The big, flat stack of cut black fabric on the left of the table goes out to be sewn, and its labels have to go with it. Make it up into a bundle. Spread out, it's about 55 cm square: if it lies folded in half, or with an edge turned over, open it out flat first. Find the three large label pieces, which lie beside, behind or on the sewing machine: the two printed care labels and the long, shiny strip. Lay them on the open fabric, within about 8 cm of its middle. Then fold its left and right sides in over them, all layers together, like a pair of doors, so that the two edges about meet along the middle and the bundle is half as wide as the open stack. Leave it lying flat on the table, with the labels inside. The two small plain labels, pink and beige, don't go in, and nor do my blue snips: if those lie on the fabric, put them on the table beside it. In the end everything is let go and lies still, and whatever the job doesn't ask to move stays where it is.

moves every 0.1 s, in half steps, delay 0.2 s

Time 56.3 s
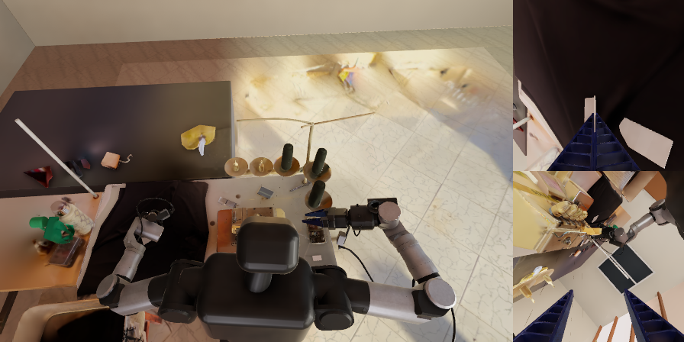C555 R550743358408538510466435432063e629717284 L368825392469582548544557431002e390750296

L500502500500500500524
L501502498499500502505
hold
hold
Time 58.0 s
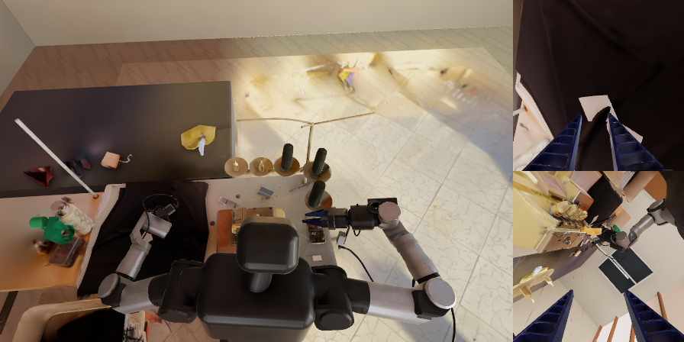C555 R550743358408538510466435432063e629717284 L380817393469584545558554439035e392753300

L540500528502484490500
L536500526502482490500
L547504527502470486500
L543502527502482490500
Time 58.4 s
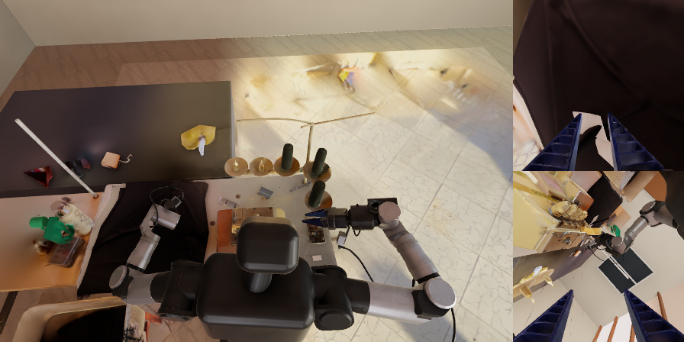C555 R550743358408538510466435432063e629717284 L387818397468586540571550450035e396758308

L537502524502482492516
L547504527503470488516
L542500524502482490509
L541500521502482492500
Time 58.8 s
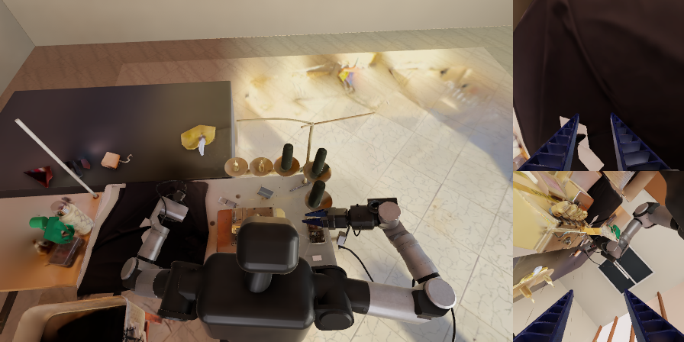C555 R550743358408538510466435432063e629717284 L397819403468588537583544466050e403762317

L551504524503472488500
L544502523502482490500
L537500520502480492500
L552502522503470488500
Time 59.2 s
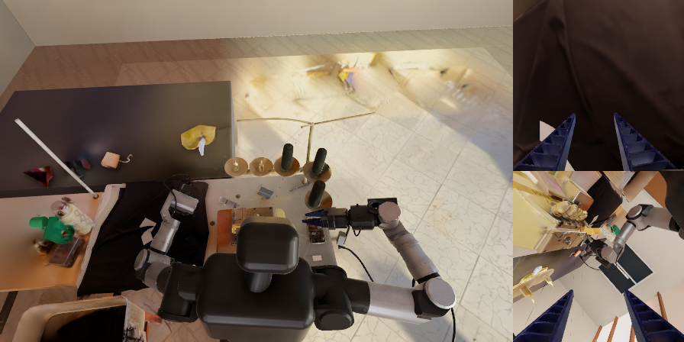C555 R550743358408538510466435432063e629717284 L406819408470589534590539478050e411765325

L546502519502482490500e524494533
L540500519502480492500e520490534
L547500522502470490500
L544500519502482492500
